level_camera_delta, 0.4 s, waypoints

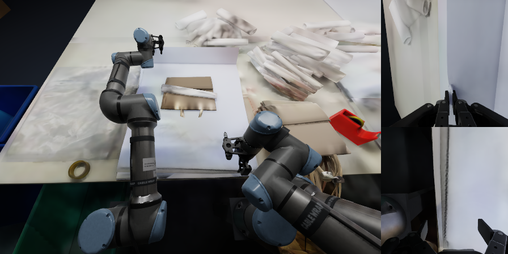R 224 652 158, 1 99 -14, -1 14 99, 88. L -265 635 995, -3 67 74, 0 74 -67, 9. Camera 751, 1 88 47, 100 -1 0

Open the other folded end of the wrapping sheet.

R500500500500500500500 L501549509501500499491
